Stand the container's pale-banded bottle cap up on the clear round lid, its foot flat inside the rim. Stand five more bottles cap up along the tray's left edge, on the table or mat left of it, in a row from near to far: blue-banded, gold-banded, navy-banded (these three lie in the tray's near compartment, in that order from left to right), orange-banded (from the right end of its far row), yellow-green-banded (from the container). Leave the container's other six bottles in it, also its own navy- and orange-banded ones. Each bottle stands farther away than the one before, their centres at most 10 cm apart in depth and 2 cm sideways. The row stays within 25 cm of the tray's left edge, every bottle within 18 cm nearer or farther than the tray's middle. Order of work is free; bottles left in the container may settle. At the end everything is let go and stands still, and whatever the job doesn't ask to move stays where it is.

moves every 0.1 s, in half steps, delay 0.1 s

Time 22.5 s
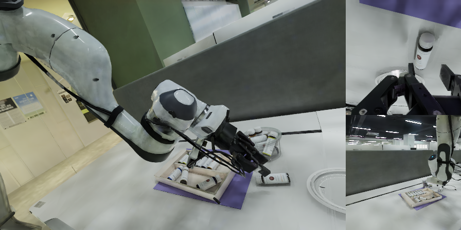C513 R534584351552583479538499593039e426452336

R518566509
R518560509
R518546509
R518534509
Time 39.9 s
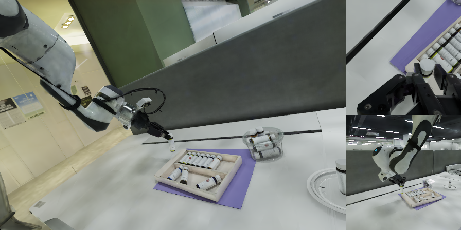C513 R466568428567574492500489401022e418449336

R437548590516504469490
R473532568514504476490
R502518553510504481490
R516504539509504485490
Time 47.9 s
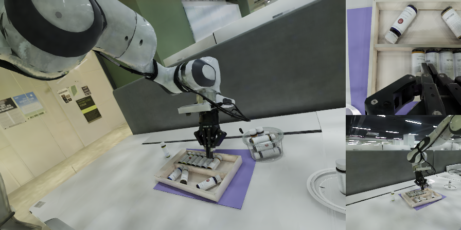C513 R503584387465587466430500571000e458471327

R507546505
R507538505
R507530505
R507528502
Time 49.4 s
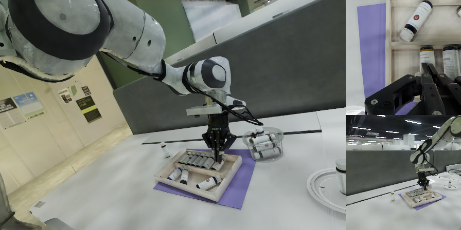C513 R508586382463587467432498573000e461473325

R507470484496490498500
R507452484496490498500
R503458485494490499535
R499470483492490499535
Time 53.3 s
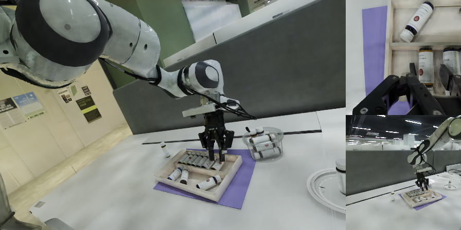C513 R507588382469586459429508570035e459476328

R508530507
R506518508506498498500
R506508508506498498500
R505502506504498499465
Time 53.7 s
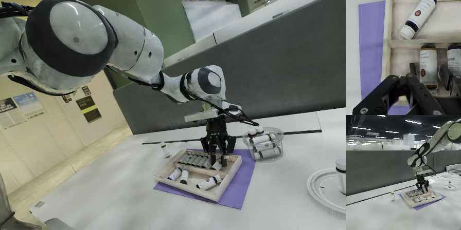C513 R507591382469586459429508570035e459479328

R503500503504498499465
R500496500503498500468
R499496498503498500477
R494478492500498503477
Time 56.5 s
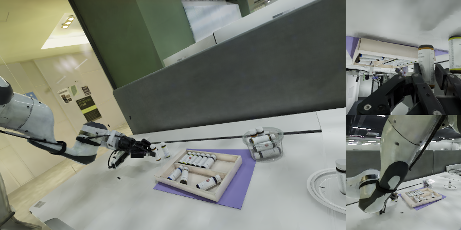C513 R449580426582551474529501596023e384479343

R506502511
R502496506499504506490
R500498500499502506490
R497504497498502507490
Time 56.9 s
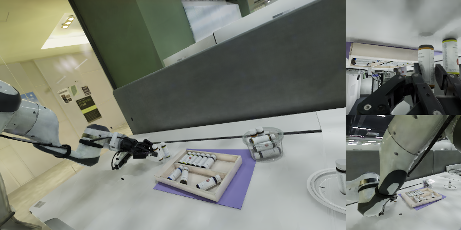C513 R451581429583549474530498595023e385484344

R498504494497500505490
R499504496
R500502497
hold
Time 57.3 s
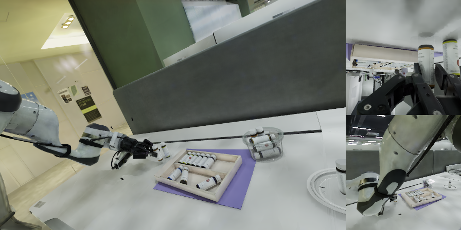C513 R450581428582551474531499595023e385484344

hold
hold
hold
hold
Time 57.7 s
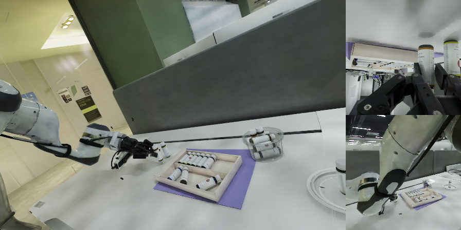C513 R450581428582551473531500595023e385484344

R502504499
R503508500
R503516500
R503524500
R501532502
R500536503
R499530506
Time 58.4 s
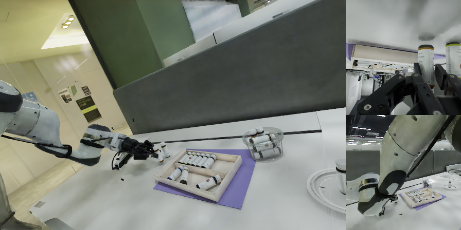C513 R451584427582551473531501595023e386485344

R499524508
R497516513503500500516
R497512513503500500516
R496510511503500500516
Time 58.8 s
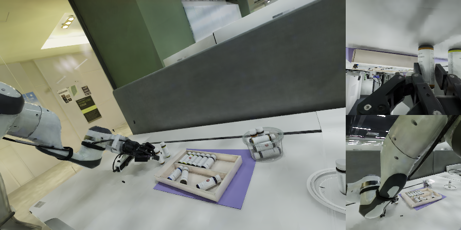C513 R451585427582551473531502595029e386486344

R497508505503500500510
R495500504
R494490502
R495464504502498499500
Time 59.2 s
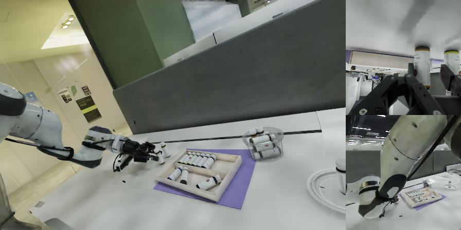C513 R451585429582551474530501595039e386487344

R494438502
R496402498
R499374493
R505380475497496503500
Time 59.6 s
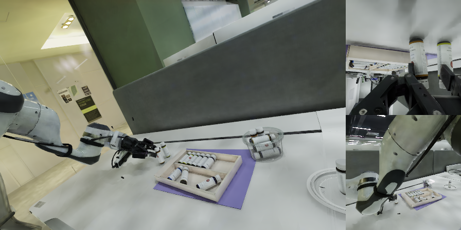C513 R450580431582552475530499596039e386484344

R512400457495496509500
R528442426495492525500
R542478406496486542500
R561504376498482561500
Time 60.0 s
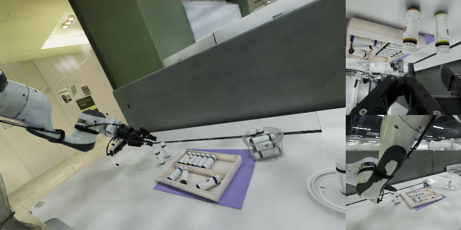C513 R454568430577559478527501596039e388467341

R570518351499480575500
R567524332499478588492
R555526324502478594492
R543520328504478597494
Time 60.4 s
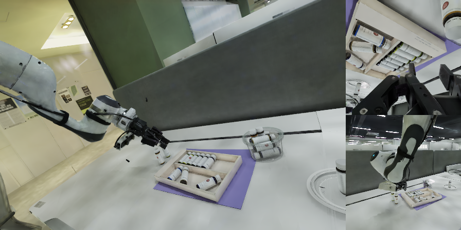C513 R468573416557580483517509598034e400449336

R539516335507478595500
R537510346508476592500
R542508355509474588500
R544510364511474586500
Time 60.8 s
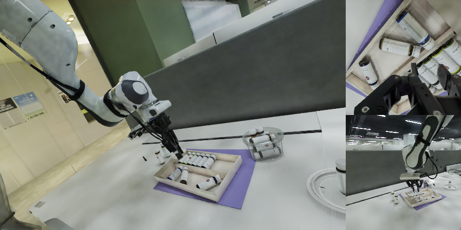C513 R481578391507599488501512599031e429436323

R545514368510474585500
R538514382507474579500
R537516403506476575500
R525518436504480559500
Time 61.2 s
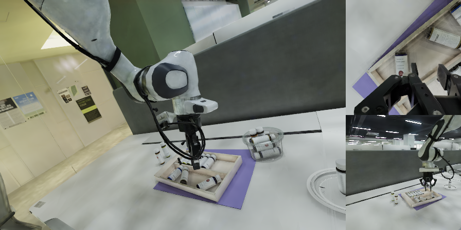C513 R490579372472596491488506599031e448436313

R515522462504486546500
R498522488501490527500
R486516501498494517500
R481508505498496510500
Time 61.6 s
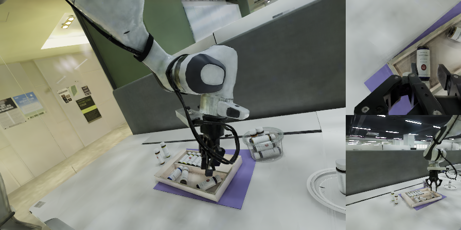C513 R496581364453588491481500598031e459443309

R480502504498496507500
R483500498497498505500
R487500493
R489502493
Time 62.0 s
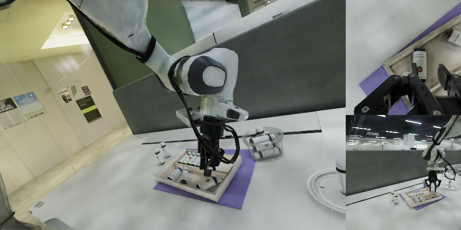C513 R494581365451587490480499598031e460444309

R493504495
R496504498
R499502498
hold
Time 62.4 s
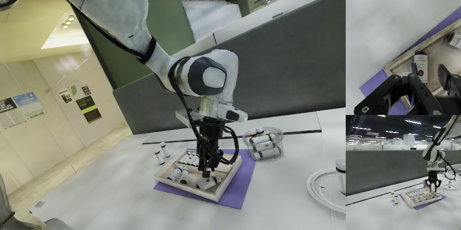C513 R493581365450586490479500598031e460444310

hold
hold
hold
hold
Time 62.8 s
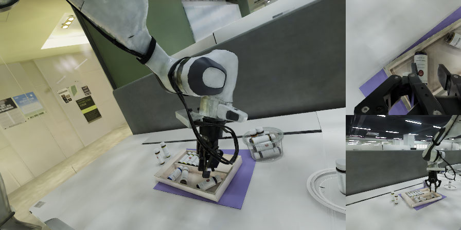C513 R493581365450586490479500598031e460444310

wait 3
R501506502
R505512503502500496500
R505524503
R505536503
R507550505
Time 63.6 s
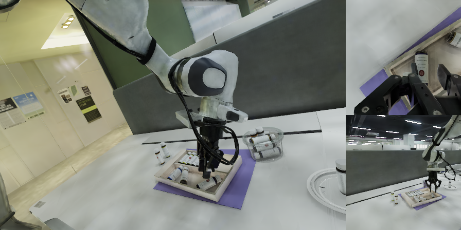C513 R493582365450586489479500598031e460445310

R508560504
R509556505
R509548505
R511532507
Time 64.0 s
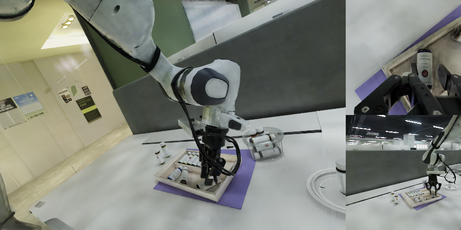C513 R493589364450586489480501598031e462448311

R509518508
R508508507503498497469
R507504505503498497469
R504502502503498497473
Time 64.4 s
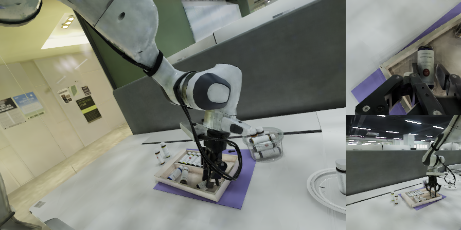C513 R493591364450586489480501598025e463450312

R501502502502498499477
R497490497500498500477
R492478493500498503477
R493450495
R495424497
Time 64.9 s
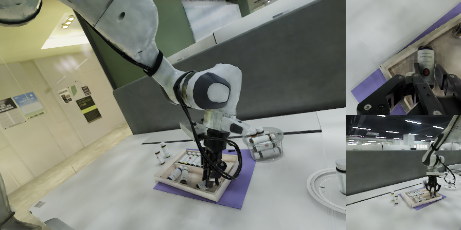C513 R493590365449586489480501598023e462449312

R494406502500500497490
R492398509501500492490
R472418520501504479490
R449440529501506466490
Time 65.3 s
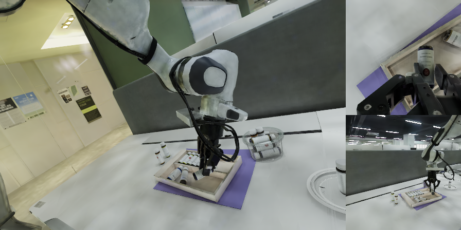C513 R494578368451587490479500598023e458443311

R426464545501508448490
R409478553503508433490
R402484557502508423490
R399482556504508419490
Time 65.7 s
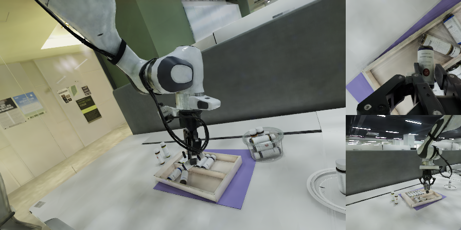C513 R484576380477597492484504599023e444434313

R404480557508508418490
R408480562511510419490
R412480566513510420490
R411480572514510422490
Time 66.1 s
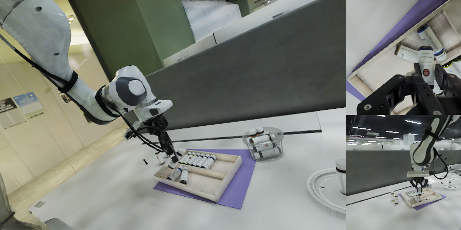C513 R471574391519598493491509599022e422430319

R411480577515508423490
R410486586515508423490
R416492586511508424490
R425496592508508421490
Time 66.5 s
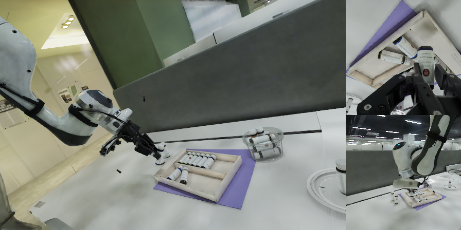C513 R455570401554584495499506600023e397434324

R438516594508506424490
R446536593509504428490
R466566576506502444490
R484584562505500455490
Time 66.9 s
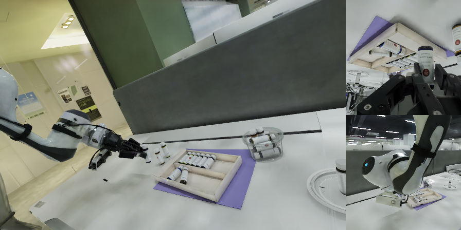C513 R443570411576564494505503600023e380446329

R504574543503498472490
R511558527502498483490
R513534516499500493490
R508516509
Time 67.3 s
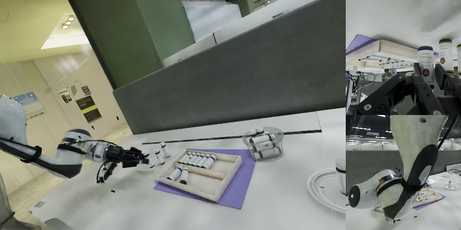C513 R442580417586551496505500600023e372462334

R504508505
R503508500
R502510496
R502514493
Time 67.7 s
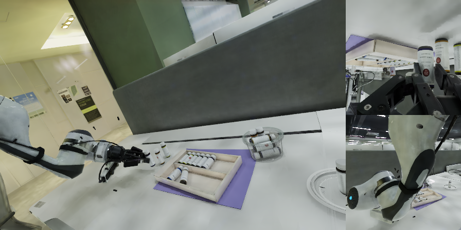C513 R442579418586550496505499600023e372464335

R501514492
R499512493
R499508496
R499504498
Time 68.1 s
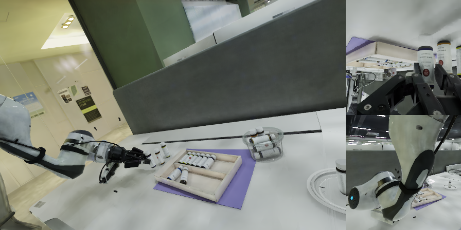C513 R443581417586551495506500600022e373464335

hold
hold
hold
hold
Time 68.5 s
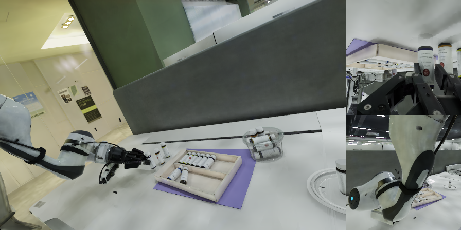C513 R442581417586551495506500600022e373464336

hold
hold
hold
R497504503501500504490
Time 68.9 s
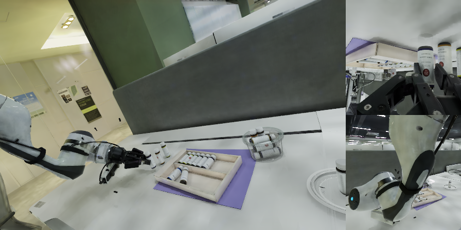C513 R443581417586551495506500600022e373464336

R497510505503500507490
R497518505503500510490
R497526505504500512490
R495528504503500510490
R495530504503500507490
R495524504504500505490
